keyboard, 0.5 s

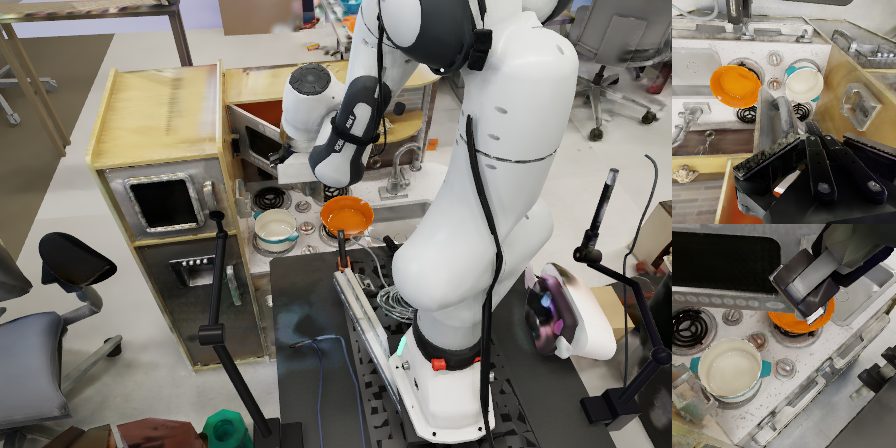R -93 739 833, -15 92 35, -97 -7 -23, 1. Camera 1169, 0 74 67, 100 0 0

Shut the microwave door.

> d42 w53 e1 l1
